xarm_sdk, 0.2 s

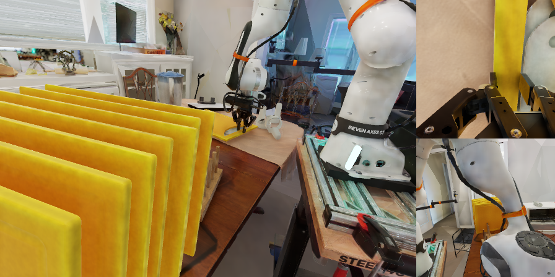R 362 -335 44, 0 0 -100, 91 -42 0, 33. Camera 258 657 420, 25 -88 -41, -95 -30 7
arm.set_servo_cartesian([362.4, -335.5, 44.5, 179.8, 0.2, 65.4])
arm.set_gripper_position(315)

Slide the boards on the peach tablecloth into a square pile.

arm.set_servo_cartesian([354.5, -345.1, 47.5, 180.5, 0.1, 67.9])
arm.set_gripper_position(0)
